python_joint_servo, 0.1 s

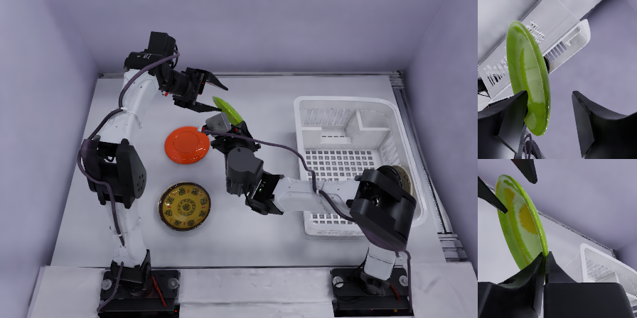R joints 63 104 66 42 60 -36, 346 36 261, 100 6 1, 5 -84 54, 4. L joints -10 117 118 -64 40 -76, 433 96 264, 23 -68 -69, 76 -32 57, 51. Camera -161 48 968, 50 -1 -87, -1 -100 0
right.servo_j([1.103, 1.822, 1.151, 0.728, 1.047, -0.623])
right.gripper.move(0.004)
left.servo_j([-0.172, 2.037, 2.057, -1.116, 0.691, -1.332])
left.gripper.move(0.051)

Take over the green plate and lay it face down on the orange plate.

right.gripper.move(0.000)
left.servo_j([-0.170, 2.039, 2.056, -1.116, 0.696, -1.329])
left.gripper.move(0.047)
